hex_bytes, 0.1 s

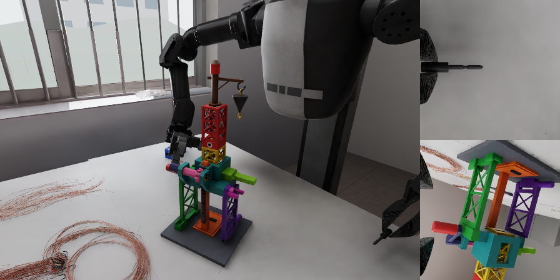R -96 351 680, 12 1 -99, 28 -96 3, 58. L 436 423 467, -43 90 8, -51 -31 80, 12. Camera 479, 0 38 93, 100 -1 0

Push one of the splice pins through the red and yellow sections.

82977F6D39338BA73556C88B92686773C8317A5FFF
